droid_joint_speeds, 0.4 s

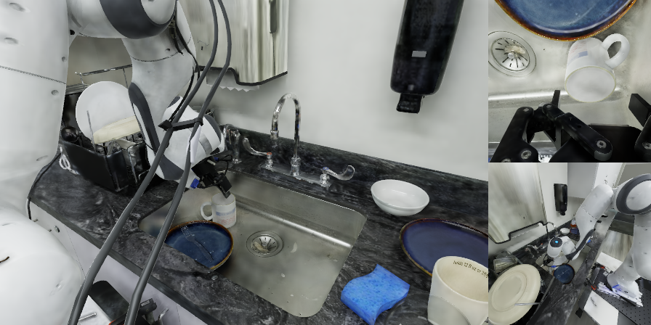R joints 8 25 12 -127 -63 164 81, 558 230 -9, 38 -3 -93, 9 100 0, 88. Camera 10 -362 502, 67 58 -46, 64 -77 -4

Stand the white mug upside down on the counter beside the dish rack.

[0.12, 0.24, -0.16, 0.17, -0.24, 0.09, 0.23, 0.00]
